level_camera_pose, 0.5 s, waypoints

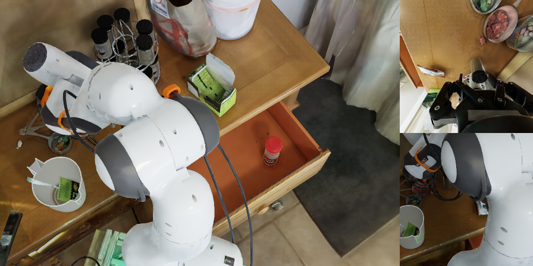R -273 1298 708, 26 93 24, -70 2 71, 76. Camera 1384, 0 91 42, 100 0 0
R432825427526593524430502571076

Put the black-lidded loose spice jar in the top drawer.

R431829429525594525429500570077
